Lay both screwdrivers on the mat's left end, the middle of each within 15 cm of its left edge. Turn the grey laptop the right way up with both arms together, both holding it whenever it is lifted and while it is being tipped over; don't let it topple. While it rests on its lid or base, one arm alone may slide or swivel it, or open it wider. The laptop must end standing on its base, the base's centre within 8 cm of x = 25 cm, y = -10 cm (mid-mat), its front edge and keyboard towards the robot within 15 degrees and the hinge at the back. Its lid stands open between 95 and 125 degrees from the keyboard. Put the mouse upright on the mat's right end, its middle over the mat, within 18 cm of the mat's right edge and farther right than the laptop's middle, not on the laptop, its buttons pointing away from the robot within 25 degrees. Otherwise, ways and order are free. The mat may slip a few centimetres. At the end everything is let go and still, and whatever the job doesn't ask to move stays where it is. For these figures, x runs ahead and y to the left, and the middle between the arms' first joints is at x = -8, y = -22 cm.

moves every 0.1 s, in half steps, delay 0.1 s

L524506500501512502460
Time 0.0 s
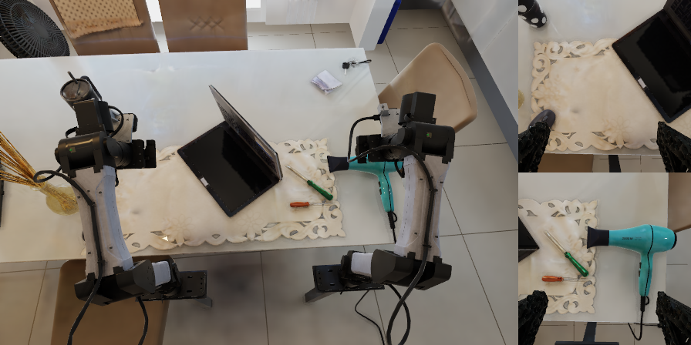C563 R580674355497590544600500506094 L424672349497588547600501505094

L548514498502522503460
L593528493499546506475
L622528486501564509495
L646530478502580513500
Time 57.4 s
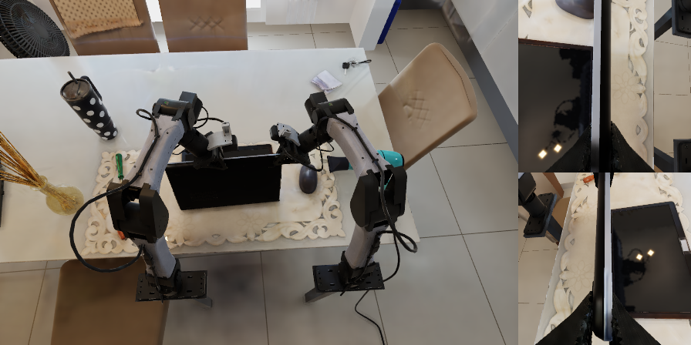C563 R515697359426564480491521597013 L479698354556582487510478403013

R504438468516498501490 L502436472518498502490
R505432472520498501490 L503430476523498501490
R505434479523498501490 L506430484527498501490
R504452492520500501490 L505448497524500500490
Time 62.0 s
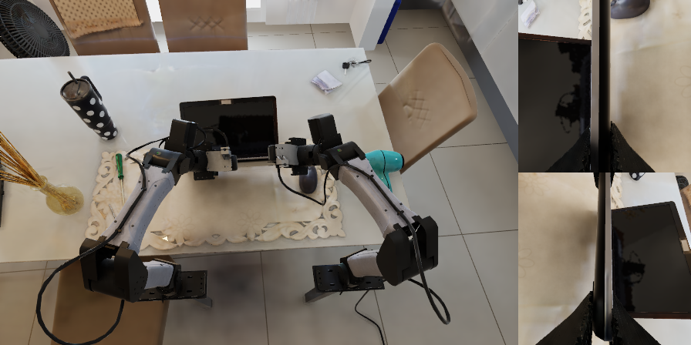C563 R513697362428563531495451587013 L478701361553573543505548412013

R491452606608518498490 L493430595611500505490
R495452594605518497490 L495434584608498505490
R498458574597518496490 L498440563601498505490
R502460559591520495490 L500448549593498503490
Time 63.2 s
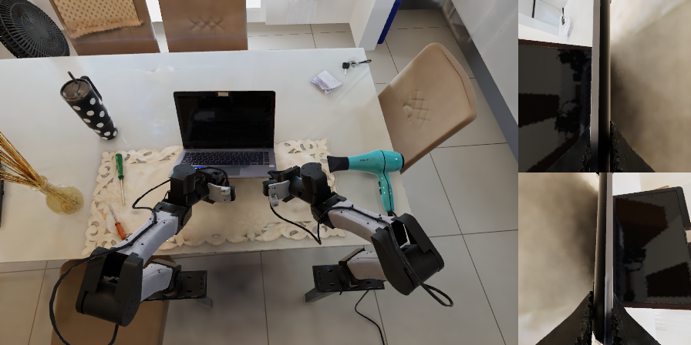C563 R512719359432543560499418557013 L477719359554548569501582443013

R504532495515504490490 L499538484514492502490
R503524500510506490490 L499530488508492501490
R503520505506506491490 L499526491506492501490
R503520505506504491490 L497526492506492501490
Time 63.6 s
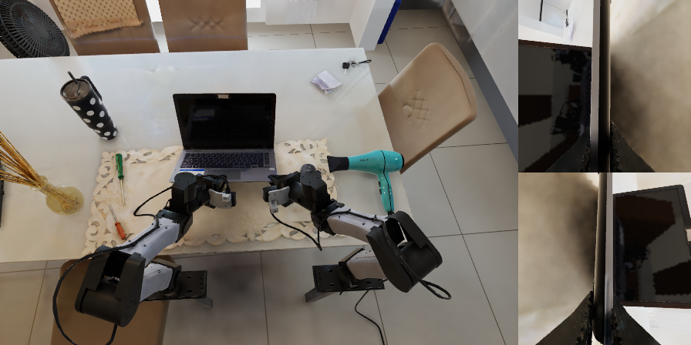C563 R513721358433540562499416554013 L477721358554545571501584446013

R503520505506504491490 L498526494506492501490
R503518505506504491490 L498526494506492501490
R503516505504504492490 L497522495504494502490
R503516505504504492490 L498522497503494500490
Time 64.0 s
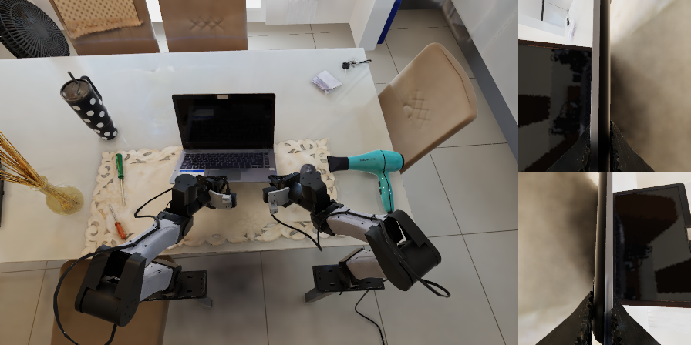C563 R513721358433540563498415553013 L477722357553544572501585447013

R503516505503504493490 L499520496503494500490
R503514505503504493490 L498518497
R502510503501504494490 L496516498
R501508502 L495514496
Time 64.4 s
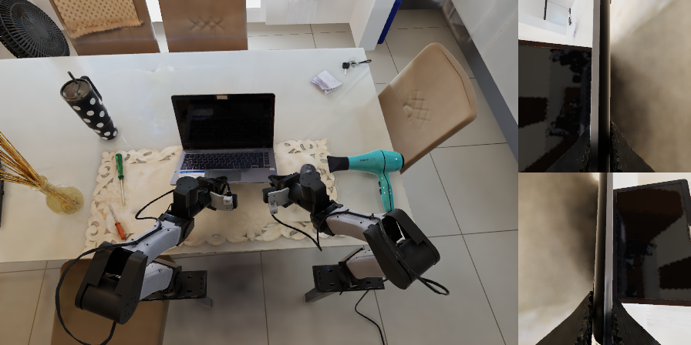C563 R513722358434541563497415552013 L477723357553543574502586449013

R501508502 L495512496
R501506502 L496512498
R501506502 L496510498
R501506502 L494510499
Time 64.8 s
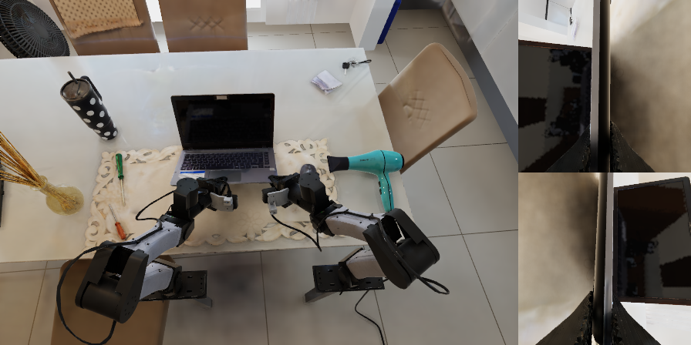C563 R513722359435541564497414552013 L477723357552542574502586450013

R501504502 L494510499
R501504502 L496510498
R501504502 L496508498
L496508498
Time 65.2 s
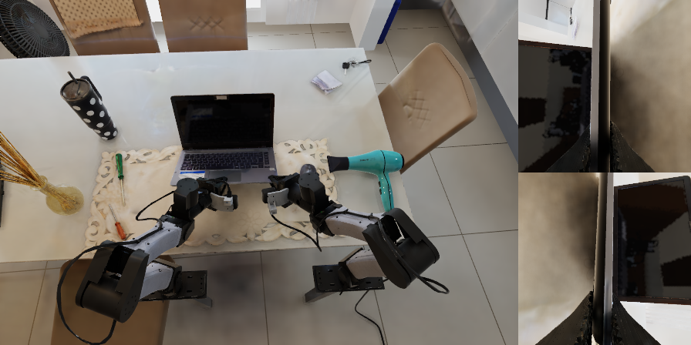C563 R513723359435541564497414551013 L477723357552542574502587450013

L496508498
L496508498
L496508498
L496508498
L496508498
L496508498
L496508498
R500502500510498498508 L496510498502500506508
R498500501519498496500 L497514495510502510500
R500518493523496491500 L496530488511504516500
R501528487524494488500 L497540485513506522500
R501536484522494487508 L497544485514506527508
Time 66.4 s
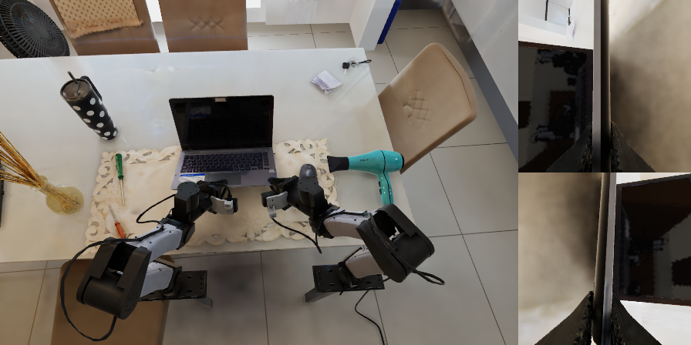C563 R513727357436539566492411546014 L477727355552541574500587451014

R500542483520494483500 L494550485513506530500
R500550483516494481500 L495554486511506534500
R502554482513494481508 L494554487512506535508
R502562482508494480500 L494558487509506538500
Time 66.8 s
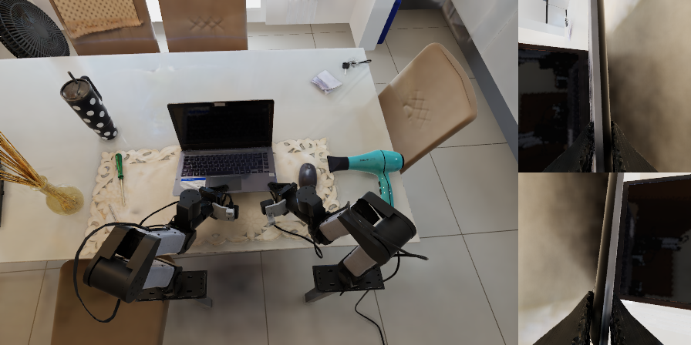C563 R513732356438535570487407535016 L478732353551540576496589455016

R503570476501492477500 L492564486505506538500
R503574473494492477508 L491568484499508537508
R505580469488490476500 L491576477495508538500
R504574468483490480500 L491570477494508536508
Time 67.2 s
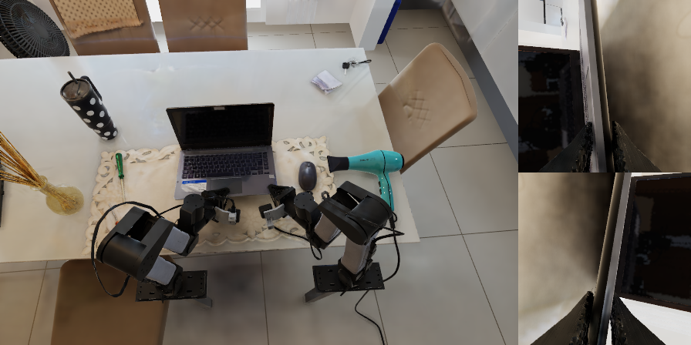C563 R513737356441534573481406529018 L478737352549542576490590457020

R505560469481492484508 L489556481493508532508
R504552471481492487500 L487548482492508530500
R504554471481492487500 L487548482492508530500
R504552471481492487500 L487548482492508530500
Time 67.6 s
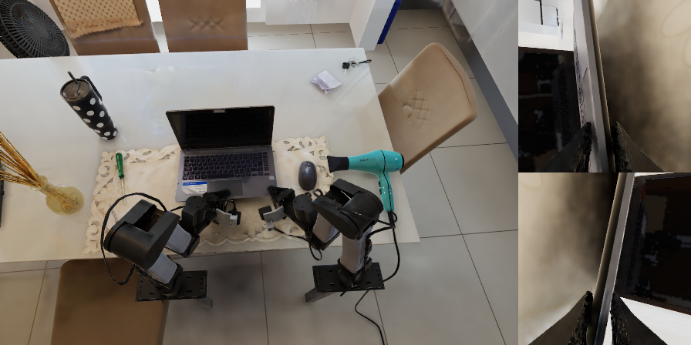C563 R513738356441535573480406528018 L478738352549542576489590457021

R504554471481492487500 L487546482492508530500
R505550472479492488500 L489546484492508527500
R505550472479492488500 L489544484492506527508
R505548472480492489500 L489542484493506525500
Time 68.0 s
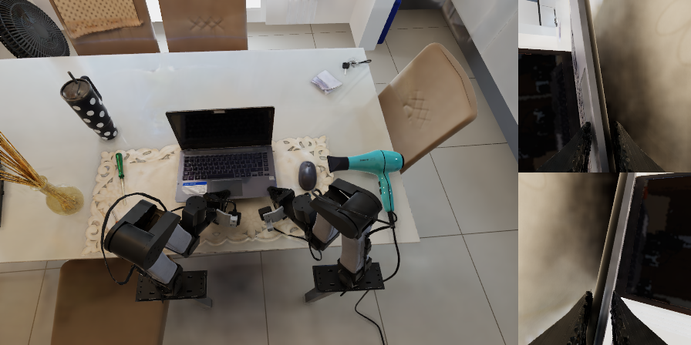C563 R513739356441536573479407529019 L478739351548543576486590458022

R504544475482492488508 L488538486490504521500
R504540475483492490500 L489534488493504517508
R504536478484494491500 L490528490493502515500
R505528482488494494508 L490522492494502512508
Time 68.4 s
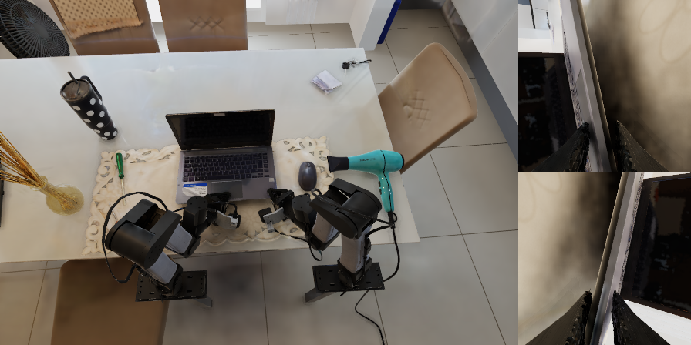C563 R513741354441539571476408531021 L478742350548547574480588457025

R502520486490496497500 L490514497496500508500
R500516490492496496500 L490512497497498507508
R503512493493498497508 L493506500
R501510494 L493504500500498503508
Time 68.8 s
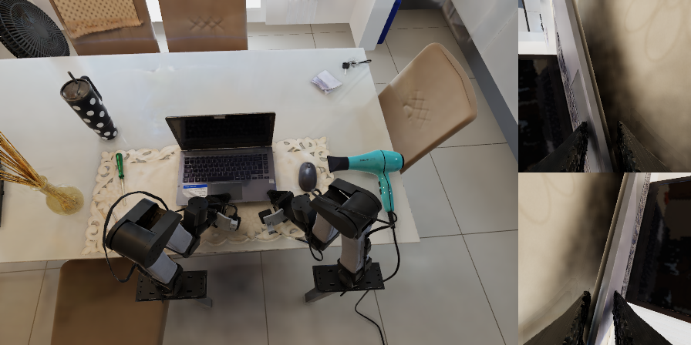C563 R513743353440542568474409533022 L478744349547550573476587456028

R503506498 L493500505
R503500500500502500508 L495496506502496499508
R502498503 L495492506
R502496503 L496492508502494496500
